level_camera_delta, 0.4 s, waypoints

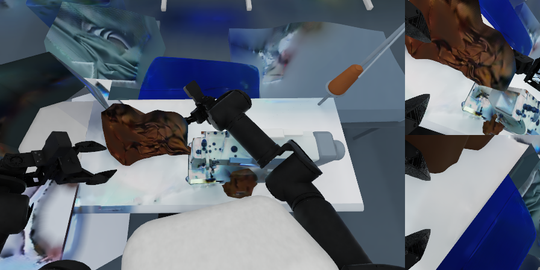R -55 834 425, -39 84 38, 73 2 69, 80. L -300 642 160, 52 79 33, 53 0 -85, 82. Camera 867, 0 93 36, 100 0 0

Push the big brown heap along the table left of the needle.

R495499498500500500499 L500500500500500500499
